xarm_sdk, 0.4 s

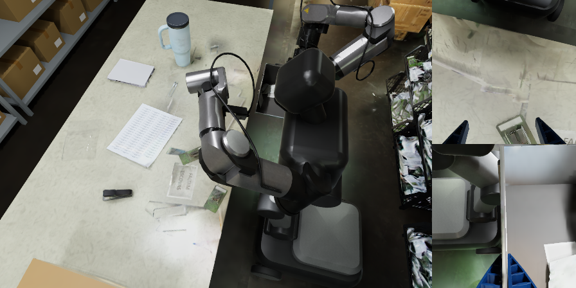R 44 -344 135, 0 58 -82, 100 0 0, 3. L 312 -7 142, -17 -4 -99, -26 97 0, 59. Camera 183 570 1021, 12 -50 -86, -97 -24 0
right.set_servo_cartesian([44.4, -344.0, 134.6, -179.9, -35.2, 89.7])
right.set_gripper_position(25)
left.set_servo_cartesian([312.1, -6.6, 142.4, -180.0, -9.9, -165.1])
left.set_gripper_position(500)

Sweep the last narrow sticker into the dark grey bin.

right.set_servo_cartesian([50.1, -345.4, 133.9, -179.8, -35.0, 88.9])
right.set_gripper_position(0)
left.set_servo_cartesian([311.9, -6.6, 142.3, -180.0, -9.9, -165.1])
left.set_gripper_position(504)
